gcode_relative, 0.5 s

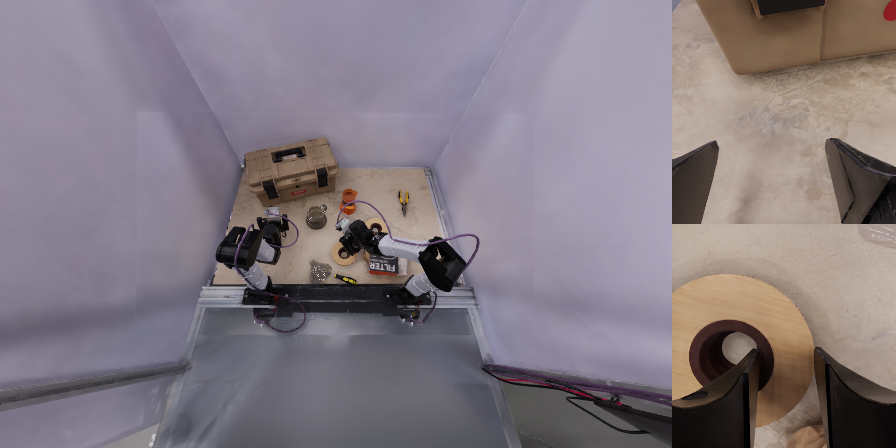R 228 -58 34, 39 46 -80, 76 -65 0, 39. L 358 314 60, 95 24 -20, 22 -97 -11, 79. Camera -162 16 961, 48 -1 -88, 0 -100 1

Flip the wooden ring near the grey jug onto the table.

T1 G91 G1 X-1.2 Y-3.0 Z68.0 A6.1 B0.6 C-1.9 S0.0
T2 G91 G1 X5.2 Y-13.7 Z13.1 A-5.5 B-0.6 C-2.0 S77.5
